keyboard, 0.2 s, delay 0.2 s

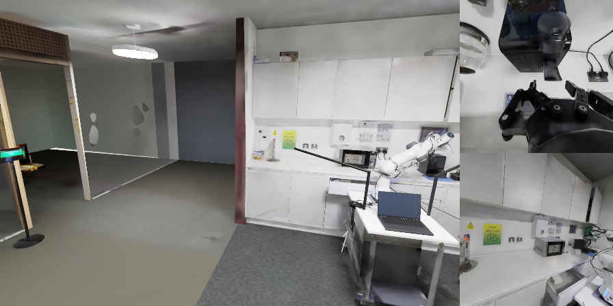R 2391 587 2715, 23 60 77, -96 0 29, 72. Camera 913, 0 23 97, 100 0 0

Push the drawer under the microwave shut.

> a23 f6 s8 k2 j1
